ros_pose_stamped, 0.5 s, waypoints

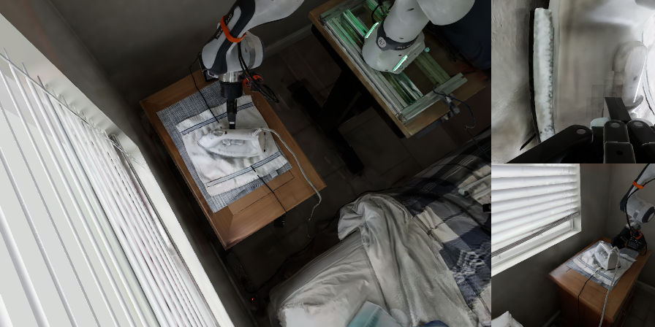R 577 -75 81, 37 59 -71, 38 60 70, 0. Camera 766 300 1144, -14 -22 -97, -84 54 0
pose: {position: {x: 0.5767, y: -0.0754, z: 0.0808}, orientation: {x: 0.259, y: 0.888, z: 0.365, w: 0.104}}
gripper: {position: 0.0000}

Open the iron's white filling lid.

pose: {position: {x: 0.6133, y: -0.1091, z: 0.1017}, orientation: {x: 0.169, y: 0.908, z: 0.379, w: 0.059}}
